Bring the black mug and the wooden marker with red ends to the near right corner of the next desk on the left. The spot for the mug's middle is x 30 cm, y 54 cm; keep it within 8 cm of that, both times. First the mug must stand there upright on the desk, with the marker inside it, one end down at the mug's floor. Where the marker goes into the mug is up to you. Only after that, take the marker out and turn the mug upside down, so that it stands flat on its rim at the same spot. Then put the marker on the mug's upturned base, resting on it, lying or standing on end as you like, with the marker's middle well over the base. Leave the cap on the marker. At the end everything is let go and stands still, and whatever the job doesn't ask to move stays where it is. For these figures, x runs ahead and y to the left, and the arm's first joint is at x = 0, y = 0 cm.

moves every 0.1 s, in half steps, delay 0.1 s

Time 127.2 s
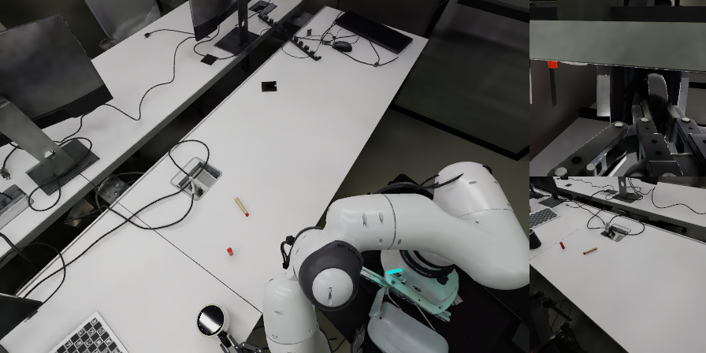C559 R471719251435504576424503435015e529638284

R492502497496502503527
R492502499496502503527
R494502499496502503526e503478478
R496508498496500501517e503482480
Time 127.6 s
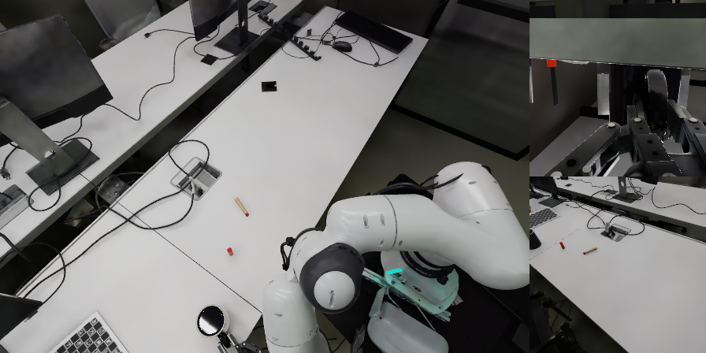C559 R471719251435503576424502435025e529637283

R500512498496498499508
R502512498
R504514502
R503512504
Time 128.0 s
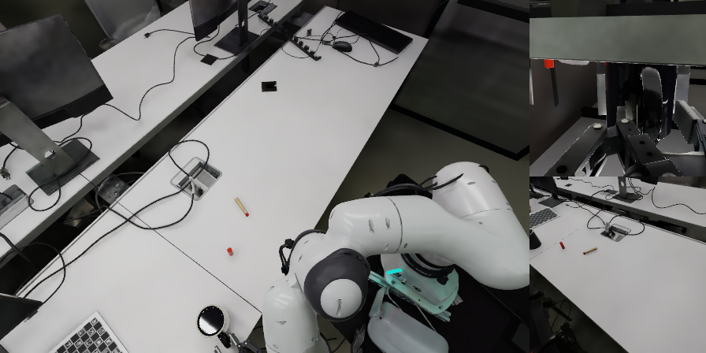C559 R470719251435504576424500435042e529634280

R503508504
R504504502
R504504501
R502502500
R520494482500502498500
R539486465502502496500
R553472464507500491500
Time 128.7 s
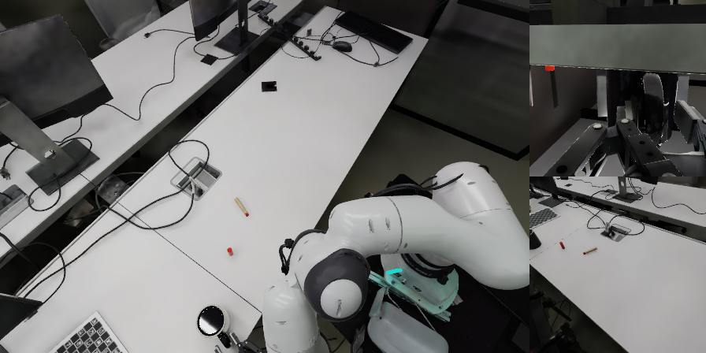C559 R471720250435504575425501434042e529634280

R562460472514500486500
R561450498523500477500
R554442519530500470500
R548434538535498464500e490430519
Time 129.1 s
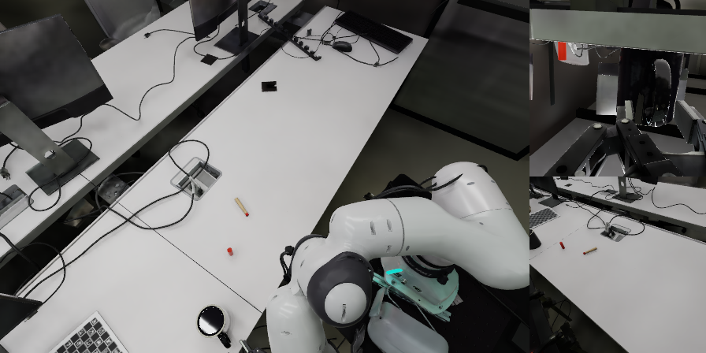C559 R479717247435505576425510435042e530633278

R544430550537496460500e488420529
R541424556540494459500
R541422560540492459500
R541424560540492457500
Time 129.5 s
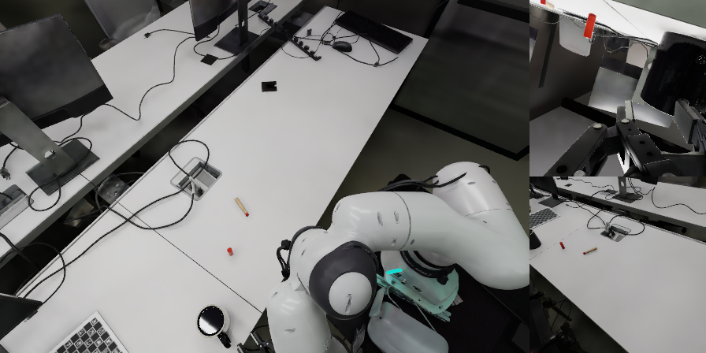C559 R487711253437506577429534439042e528625281

R543426560540492457500
R539428559540490457500
R535430559538488458500
R524438562536484458500
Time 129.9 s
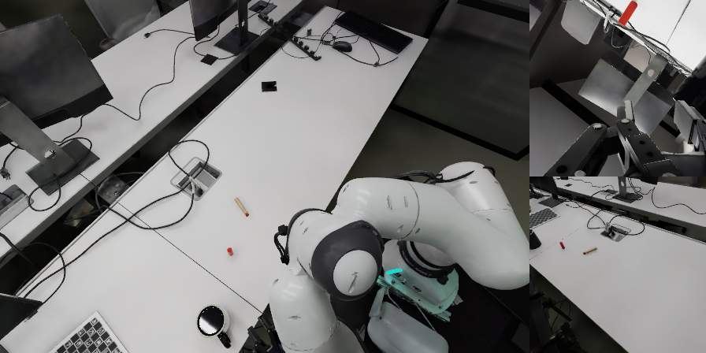C559 R493704262436506577440560446042e528615287

R516444565532482458500
R507456569528478455500
R499464574526476453500
R492466576524472455500
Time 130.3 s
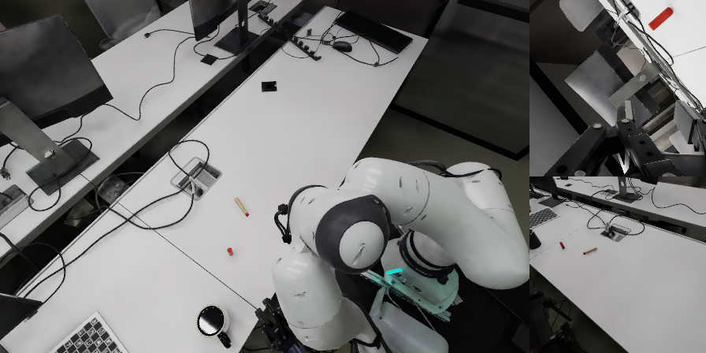C559 R497699273433508574458578454042e528606295

R487466573524468455500
R485466571524466457500
R485466571524464457500
R485466569524464457500
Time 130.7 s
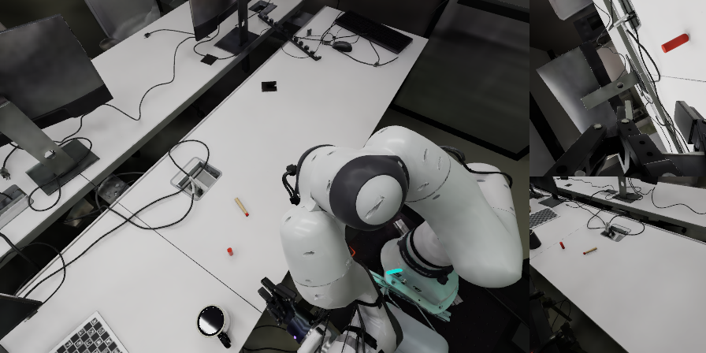C559 R497698285429518568483590460042e533592307

R485464569524464457500
R486464543518470472500
R486462534517472476500
R487466525517472478500
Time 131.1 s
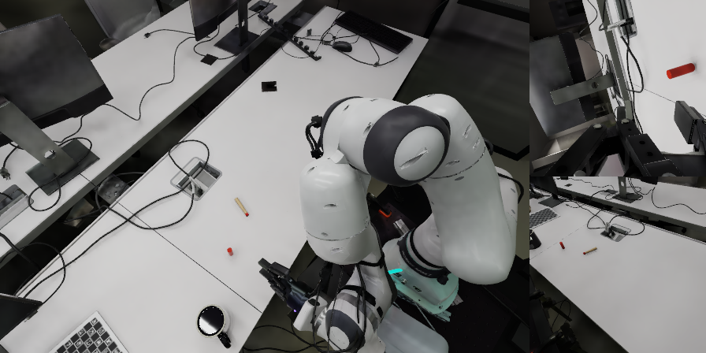C559 R497698298427528562507594467042e543578318

R485470522515472478500
R484470514512478485500
R482470512512480487500
R483472506511480489500
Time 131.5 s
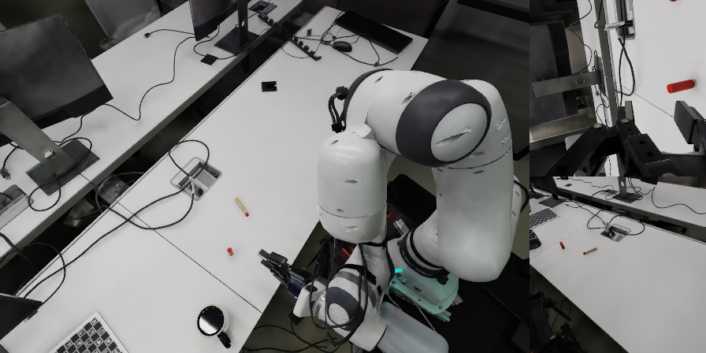C559 R497697304426533559521594473042e551569321

R482474502509480489500
R482474502509482491500
R481474504509482493500
R482476502509482493500
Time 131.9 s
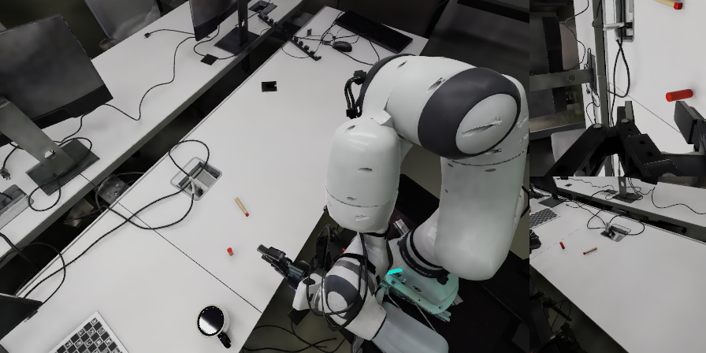C559 R497696307426537557528593477042e556564321

R484476502507482493500
R482478498507484495500
R483476492506486499500
R482478486504488501500
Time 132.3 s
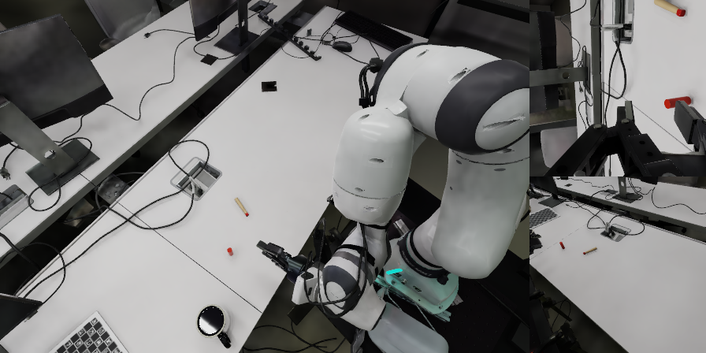C559 R497696309427539556533592480042e560561321

R482480482504488502500
R482482482502488502500
R482482484502488502500
R485484488502492502500
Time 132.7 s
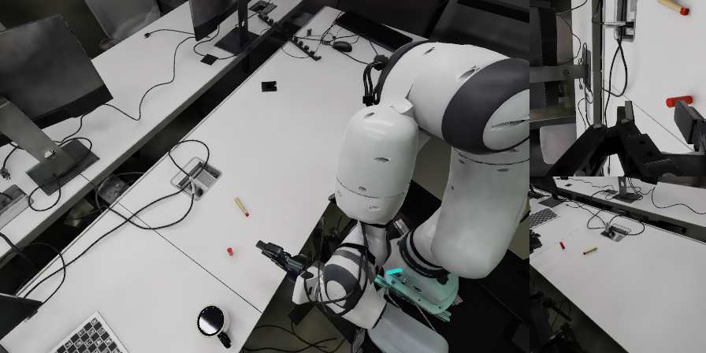C559 R496695309425539554534592481042e561560321

R491488493502494502500
R495494495
hold
hold
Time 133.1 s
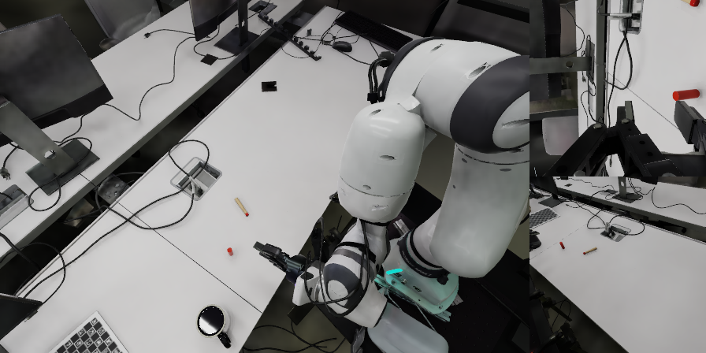C559 R495693308423537552534593483042e563559321

hold
hold
R499504524506494487500
R498504548511488473500
R493506570518484466500
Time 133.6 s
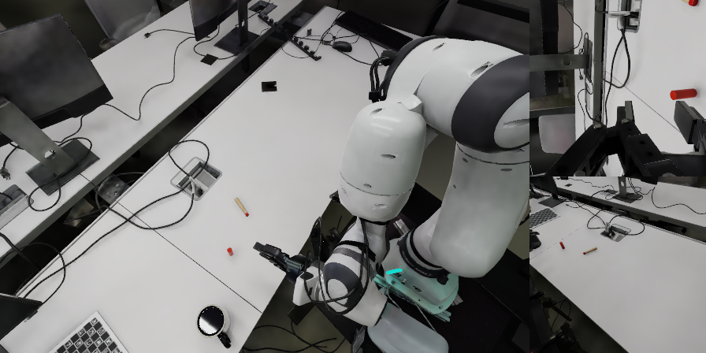C559 R495694308424540550538591485042e564558321

R490502581523480463500
R484510579523478461500
R477516572523478461500
R469524567523478461500
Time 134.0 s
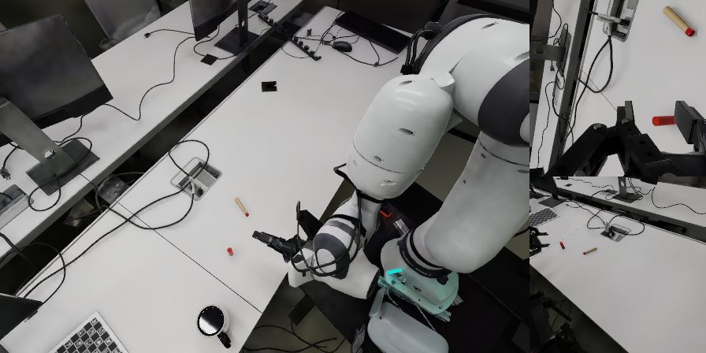C559 R494696319428550547557582499042e572553321

R466534562521478458500
R464540560521478458500
R462546560519478458500
R462552558517478458500
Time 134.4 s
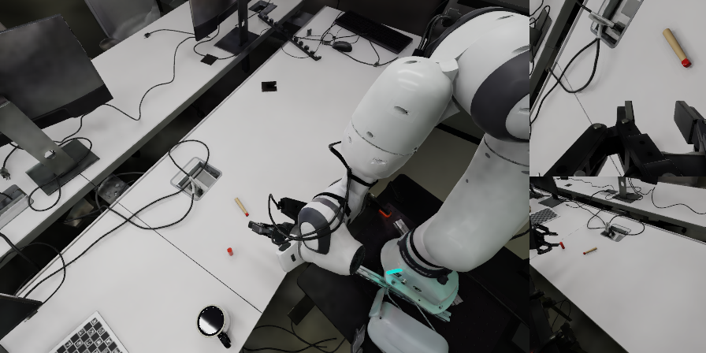C559 R491699329434559546572567517042e574553323

R462560558518478456500
R463566556516478456500
R463568556516480454500
R463570552516480454500
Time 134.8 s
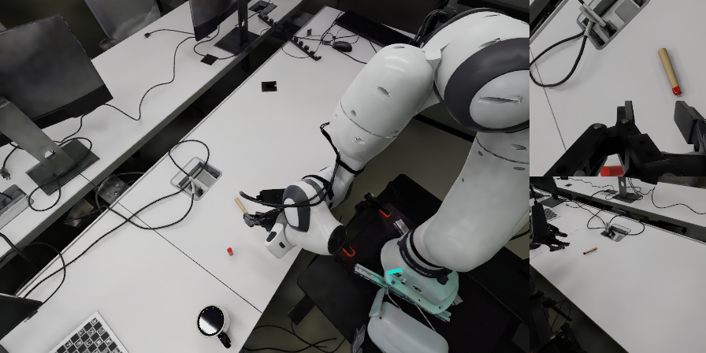C559 R488703339441567546581548534042e572556329

R461572551518480454500e446562558
R464570546516482456500e447560552
R471568541513484461500
R475564535511488465500
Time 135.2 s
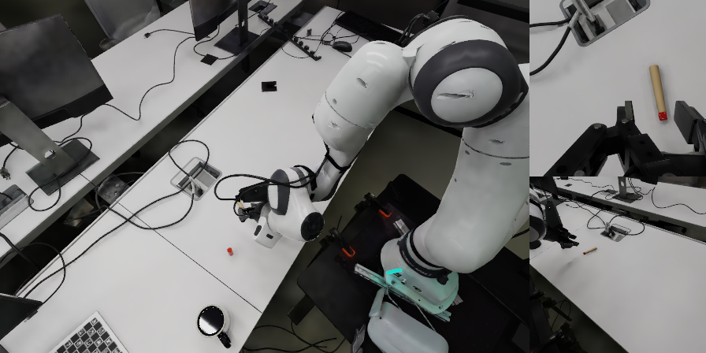C559 R483708347451573548584525547042e568561334

R483554522505492476500
R486550516505496478500
R488546513504496482500
R490544513504496482500
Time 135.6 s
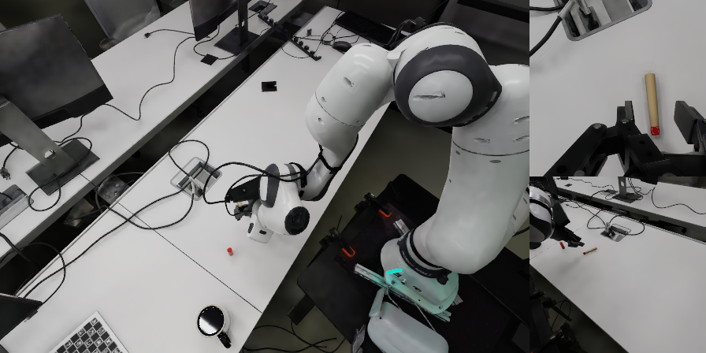C559 R481712352457576549583513554042e565565337

R490542513504498482500
R492542513502498482500
R494542513502498484500
R494544513502498484500
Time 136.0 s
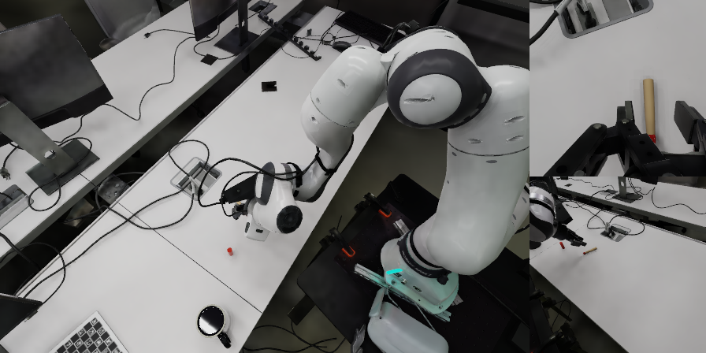C559 R479714354460577550582505557042e563567338

R497542510502500488500
R499540504499502490500
R500536500499504492500
R502534498499506494500
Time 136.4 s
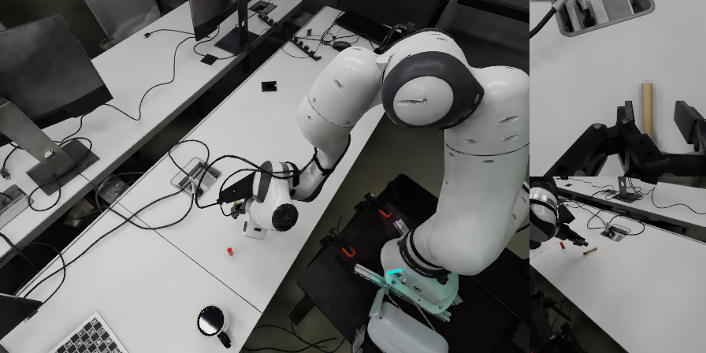C559 R479715356462577550581501559042e562568339

R502532498499506494500
R504532499499506496500
R502528500
R500520500
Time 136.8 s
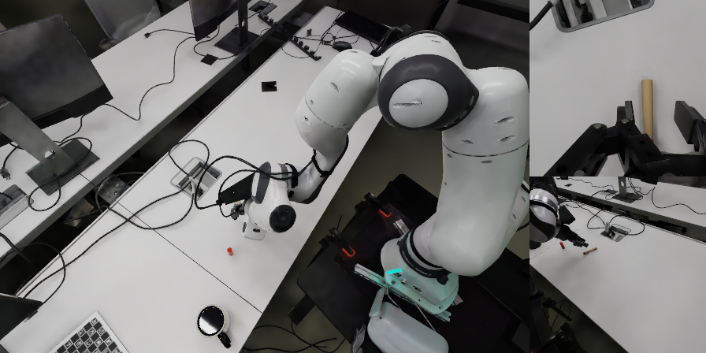C559 R479716355463578550581501558042e561569338

R499512504
R499502504
R499496504
R502494502
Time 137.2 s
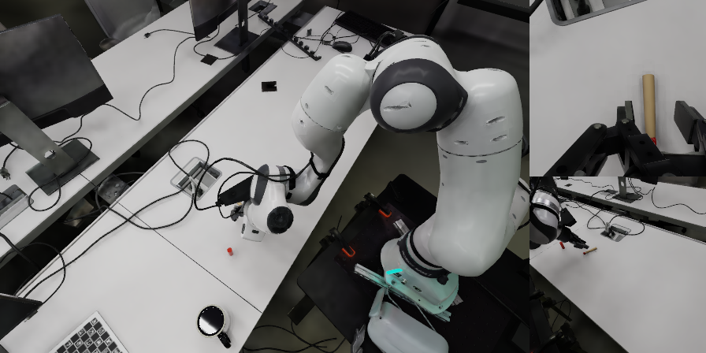C559 R479720355465579550582500557042e559571339

R502494500
R502494500
R502494498
R502494498
R502494498
R502494498
R502494498
R501514504495500495500
R501534508491502493500
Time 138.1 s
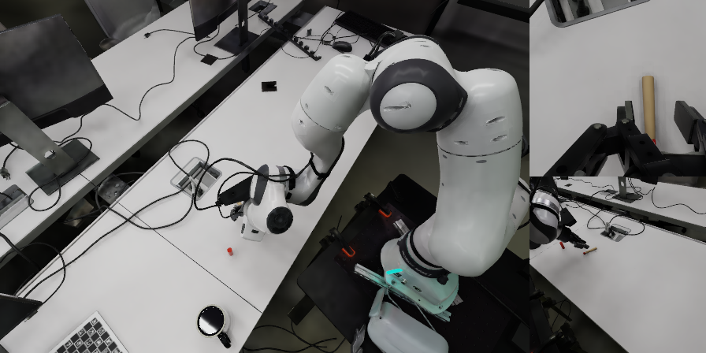C559 R479720356465579551582500557042e559571339

R499546508491500493500
R497554506491500495500
R496554501490498497500
R494550499490498497500
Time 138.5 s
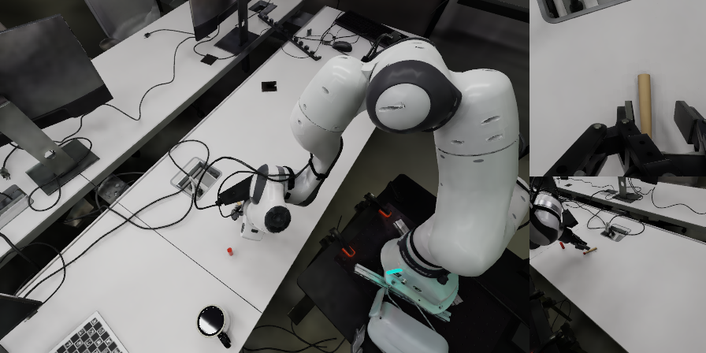C559 R480722357468580550583498556042e558573341

R492542501492498499500
R490536501494496499500
R490530501494496499500
R490526501496496499500
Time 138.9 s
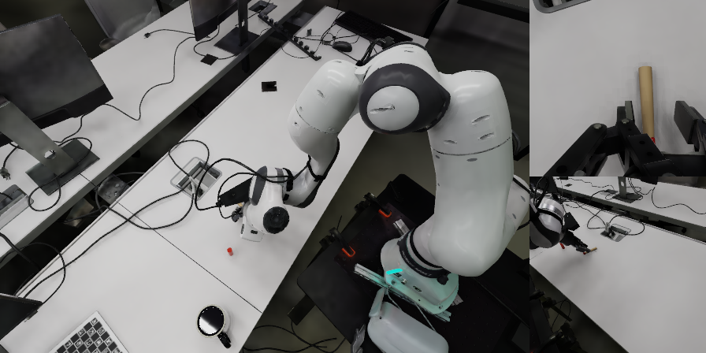C559 R480726356469581549583499555042e557575342

R492522501
R492520501
R492520503496496501460
R492520503496496501460
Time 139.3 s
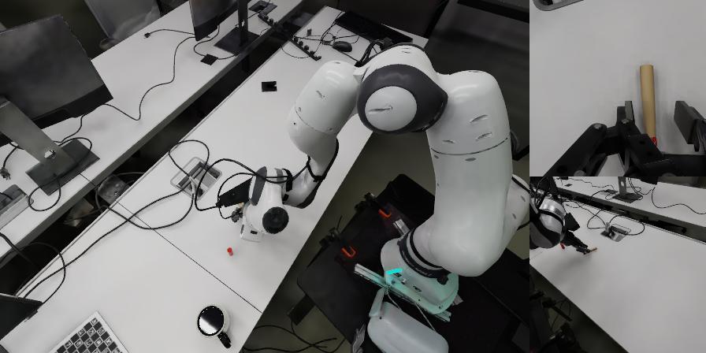C559 R480727356469581549583499555041e556576343

R494518501496496501462
R496514499496498499471
R498508498496500499480
R498502498498500500489
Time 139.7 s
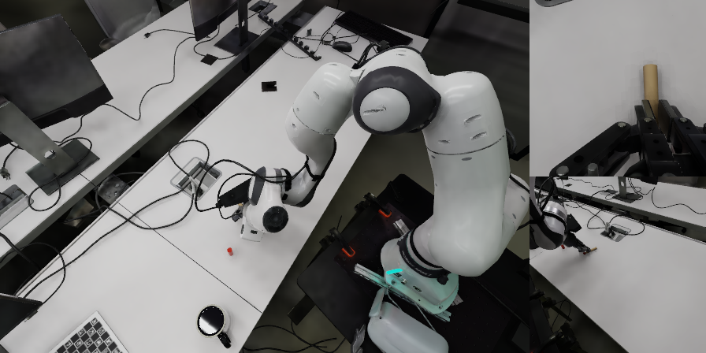C559 R479729357468582548582499557012e555578344

R502502498498500500489
R504502499498500500489
R504502499
R504502499
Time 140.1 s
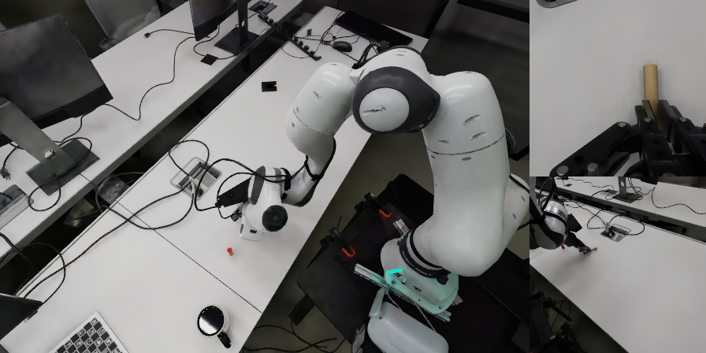C559 R478729357468582548582500557011e555578344

R504502499
R504502499
R503474494498502498490
R503444492494502497490
R502426484485502492490
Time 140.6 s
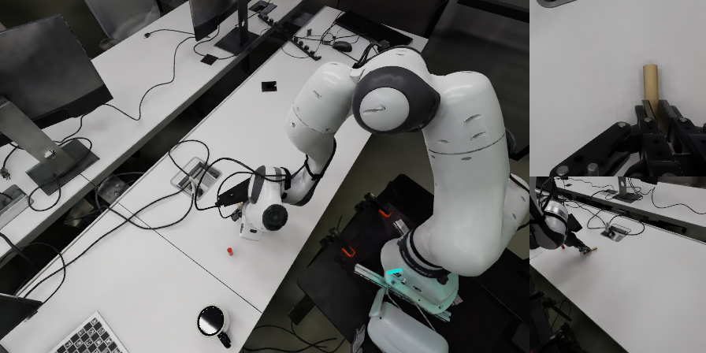C559 R478728356468583546582500557011e556577344

R498412482481504488490
R499410478476504485490
R500416472470504482490e552446488
R504428466466504480490e552458501
